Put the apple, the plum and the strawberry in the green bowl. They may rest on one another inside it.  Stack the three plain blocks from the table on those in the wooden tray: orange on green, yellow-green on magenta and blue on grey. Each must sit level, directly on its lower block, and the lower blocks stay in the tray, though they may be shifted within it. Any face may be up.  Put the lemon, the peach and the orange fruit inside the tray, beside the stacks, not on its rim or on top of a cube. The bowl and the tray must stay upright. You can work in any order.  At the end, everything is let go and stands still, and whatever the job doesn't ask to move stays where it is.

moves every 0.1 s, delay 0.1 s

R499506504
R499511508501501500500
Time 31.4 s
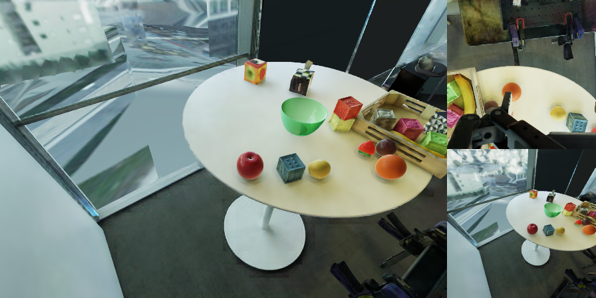C545 R619532325499598480411490455088e650472224

R498525517502502500500
R497538525504503499500
R497556534505506499500
R497570539505508498500
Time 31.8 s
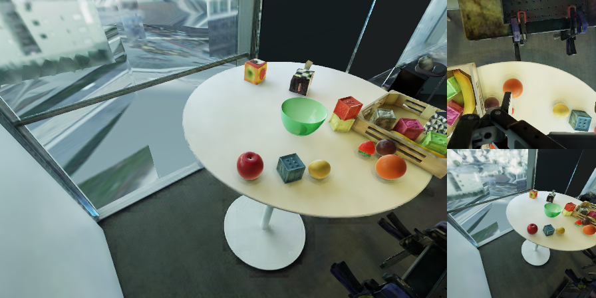C545 R617541331499599483411491456088e649471227

R498581541506510498500
R499588540506511497500
R501592536507512497500
R502593533507512497500
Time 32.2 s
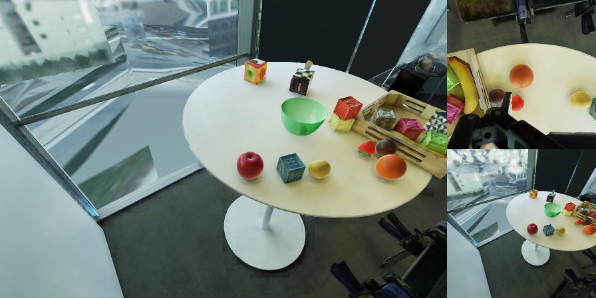C545 R615565342498599489407495463088e645468236

R503592527507511497500
R504591522506510498500
R504580516506509498500
R504570512505507499500
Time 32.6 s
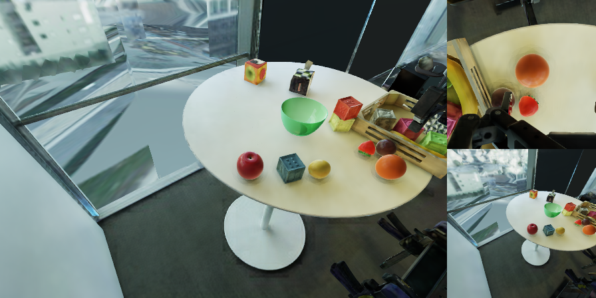C545 R614592349500600496404498471088e638466250

R503552508504505499500
R502537506503504500500
R501520506503504501500
R500508505502503501500
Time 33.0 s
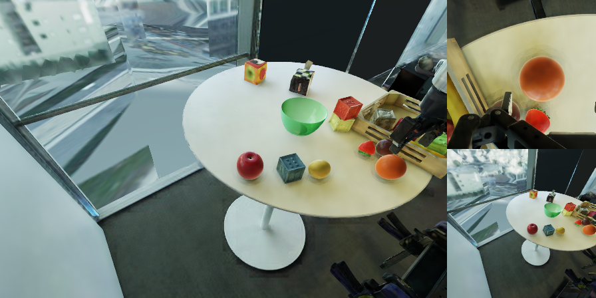C545 R615607350501600498404501473088e634467260

R500501504502503501500
R500499503502503501500
R500498503502503502500
R500498503501503501500
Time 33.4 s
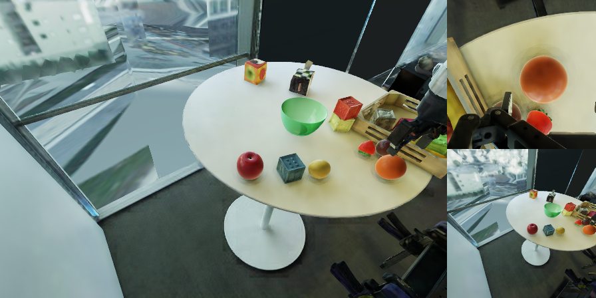C545 R615607350501600499404501473088e633467261

hold
hold
hold
hold
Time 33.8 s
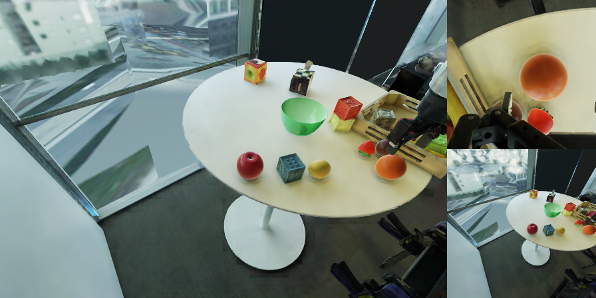C545 R615607351501600500403500475088e633467262

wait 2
R501507502
R501514503
R501532504
R502549504
R502557502
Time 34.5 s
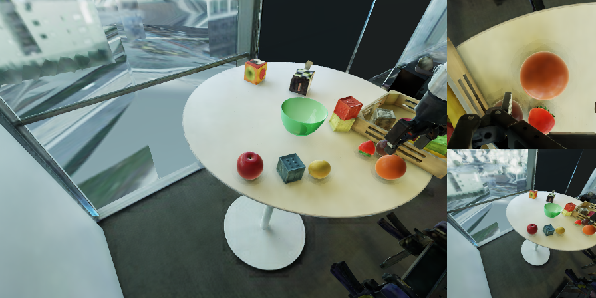C545 R615611352499600501402499478088e631468266

R501558501499496499500
R499547501499496499500
R497536501499495499500
R496522502499496499500
